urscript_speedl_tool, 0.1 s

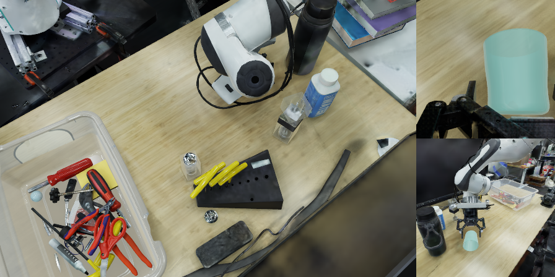R 101 792 631, 3 73 69, 100 2 -6, 87. Camera 823, 1 89 45, 100 -1 0

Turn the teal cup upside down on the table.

speedl(in_tool([0.004, 0.001, 0.006, -0.03, -0.02, 0.03]), a=5)
rq_move(0)
